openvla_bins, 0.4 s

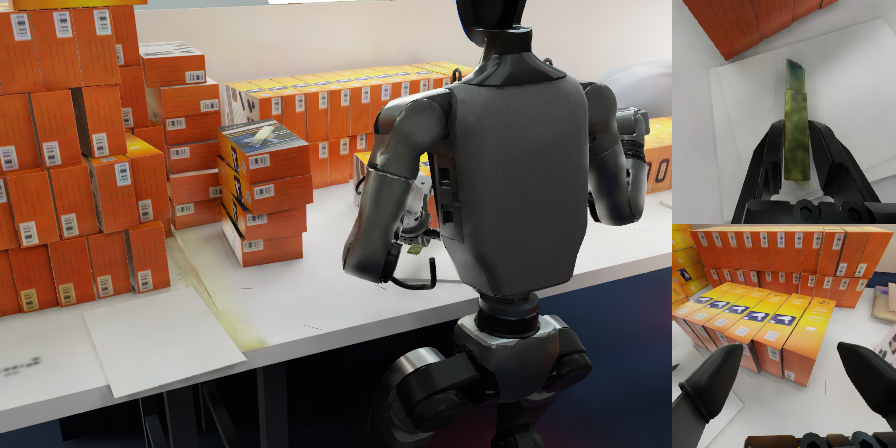R 398 -169 1282, -67 -2 75, 73 -22 65, 82. L 144 31 1176, 23 41 88, 95 11 -30, 21. Camera 538, 0 -92 -40

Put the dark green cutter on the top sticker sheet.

128 128 128 128 128 128 255 144 129 136 128 150 141 0
